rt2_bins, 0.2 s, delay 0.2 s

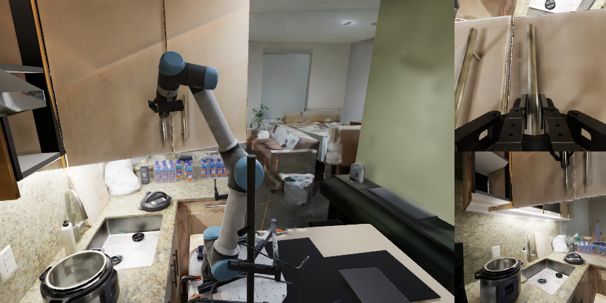R 204 -27 919, 21 -74 -64, 96 27 0, 12. Camera 91 998 1042, -14 -95 -28, -99 15 0

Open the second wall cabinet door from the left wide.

0 126 132 128 129 129 133 254
